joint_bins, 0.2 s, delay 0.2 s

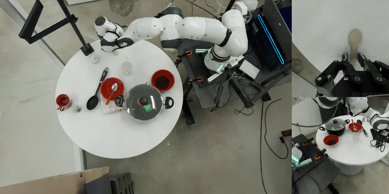R joints -16 75 -24 -60 30 130 8, 646 -376 12, -2 1 -100, 77 64 -1, 35. Camera 626 450 1430, -8 -26 -96, -95 31 0

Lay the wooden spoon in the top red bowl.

129 126 128 125 128 129 128 75
